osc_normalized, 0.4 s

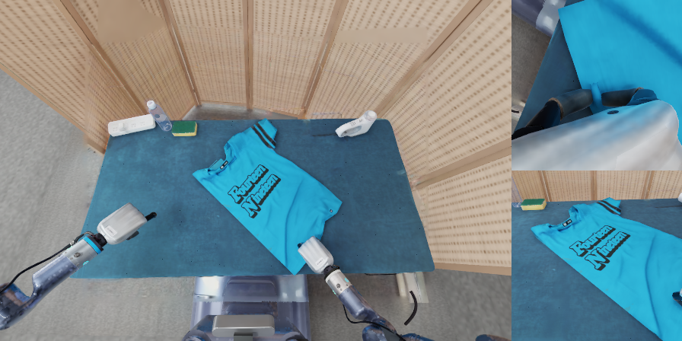R 222 -226 17, 1 -3 -100, 84 54 -1, 8, tips 15 97 116, 1 107 146, -5 80 82, -21 79 76, -36 78 70. L 301 358 158, 5 -3 -100, 78 -62 6, 54, tips -9 84 135, 3 132 153, 12 75 84, 26 81 77, 40 82 66. Camera 227 -18 859, 37 0 -93, 2 -100 1

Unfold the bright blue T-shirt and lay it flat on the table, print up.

[0.190, 0.229, -0.002, 0.009, -0.004, -0.303, 1.00, 0.000, 0.000, 0.000, 0.000, 0.000, 0.000, 0.000, 0.000, 0.000, 0.000, 0.000, 0.000, 0.000, 0.000, 0.000, 0.000, 0.000, 0.000, 0.000, 0.000, 0.000, -0.19, 0.000, 0.000, 0.000, 0.000, 0.000, 0.000, 0.000, 0.000, 0.000, 0.000, 0.000, 0.000, 0.000, 0.000, 0.000]
